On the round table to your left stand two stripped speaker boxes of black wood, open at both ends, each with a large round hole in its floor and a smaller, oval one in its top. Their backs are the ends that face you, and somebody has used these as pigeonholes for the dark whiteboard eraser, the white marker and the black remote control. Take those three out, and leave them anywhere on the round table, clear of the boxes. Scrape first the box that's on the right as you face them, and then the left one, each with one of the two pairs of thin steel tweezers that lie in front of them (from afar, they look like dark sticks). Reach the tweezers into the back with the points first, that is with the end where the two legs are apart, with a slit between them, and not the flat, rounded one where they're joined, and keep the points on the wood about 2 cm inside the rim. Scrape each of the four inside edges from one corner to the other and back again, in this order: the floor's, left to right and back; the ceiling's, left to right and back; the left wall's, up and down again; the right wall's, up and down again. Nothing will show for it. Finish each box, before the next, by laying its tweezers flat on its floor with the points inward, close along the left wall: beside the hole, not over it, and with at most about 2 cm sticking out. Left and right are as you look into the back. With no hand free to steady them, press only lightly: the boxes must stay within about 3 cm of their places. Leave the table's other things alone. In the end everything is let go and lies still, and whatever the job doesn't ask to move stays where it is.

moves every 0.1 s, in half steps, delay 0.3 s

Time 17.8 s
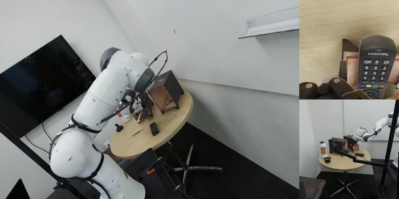C519 R408620533500587548400501499067e462520409

R498506508
R500506504
R500506504
R498508502
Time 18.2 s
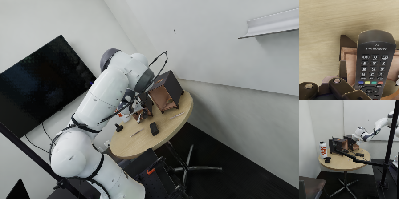C519 R407620535500587549400500499067e462521411

R498506504
R500506502
R502506502
R504506500
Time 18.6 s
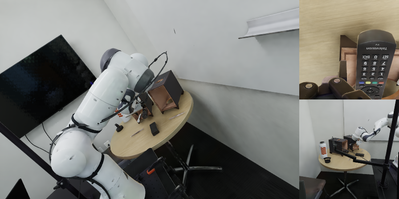C519 R407620536500588548400500500067e462521411

R504506498
R502504498
hold
hold
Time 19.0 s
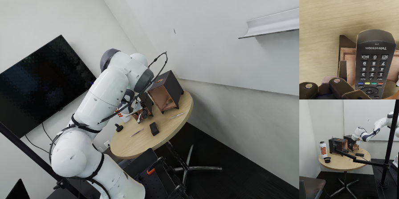C519 R407620536500588547400500500067e461521412

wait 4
R498506508504498500500
R498516516508496500500
R500528524508494500500
R500538528508494500500
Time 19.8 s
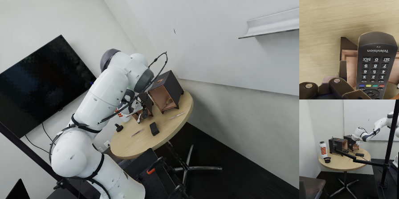C519 R407621536500588547400500499067e461521412

R498544530506494500500
R496546530504496500500
R496546530
R496544532
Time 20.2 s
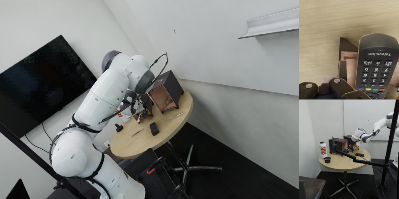C519 R407624538499588548400500497067e461523414

R498536528
R500528524504496500500
R500516518
R502508512
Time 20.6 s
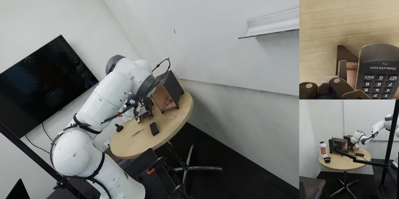C519 R407631541498588548400500496067e460528417

R502502508504500500460
R502500506504500498460
R502498504504500498460
R502498504504500498460
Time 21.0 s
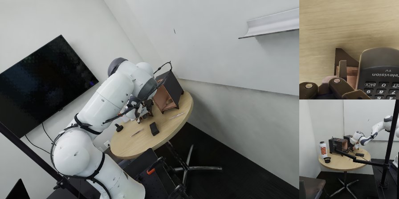C519 R406634543497588548400500495065e459531418

R502498502502500500460
R502498500502502500460
R500488488500504502460
R500478476498506502490
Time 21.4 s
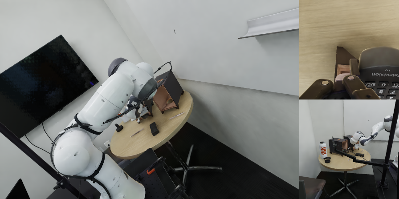C519 R407634543498587549400501494047e459532419

R497464448496506502490
R497450422494506502490
R501446412494506500490
R506450396494506498490
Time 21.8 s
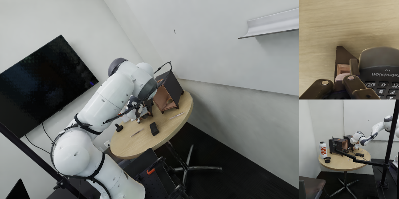C519 R406634543497587549400500495047e460531418

R506456384494506494490
R504460376494504494490
R504466396494504492490
R494466400496502492490
